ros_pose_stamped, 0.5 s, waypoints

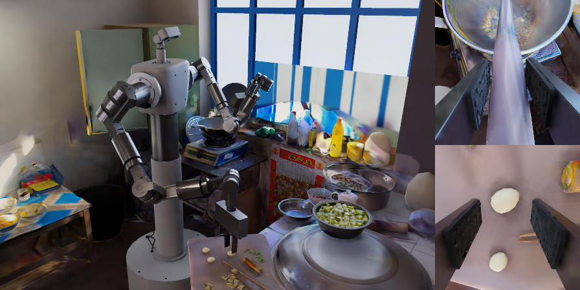R 498 -409 57, 0 0 -100, 80 -60 0, 43. L 221 549 344, -47 34 -81, 63 78 -4, 30. Camera 904 -1674 986, -32 88 -34, 94 34 0
right_pose: {position: {x: 0.4984, y: -0.4090, z: 0.0575}, orientation: {x: 0.895, y: 0.445, z: -0.001, w: 0.000}}
right_gripper: {position: 0.0430}
left_pose: {position: {x: 0.2215, y: 0.5487, z: 0.3441}, orientation: {x: -0.323, y: -0.896, z: -0.083, w: 0.293}}
left_gripper: {position: 0.0299}

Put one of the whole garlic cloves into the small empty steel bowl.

right_pose: {position: {x: 0.5000, y: -0.4083, z: 0.0598}, orientation: {x: 0.895, y: 0.447, z: -0.001, w: 0.001}}
right_gripper: {position: 0.0418}
left_pose: {position: {x: 0.2090, y: 0.5793, z: 0.3240}, orientation: {x: -0.352, y: -0.904, z: 0.070, w: 0.233}}
left_gripper: {position: 0.0000}
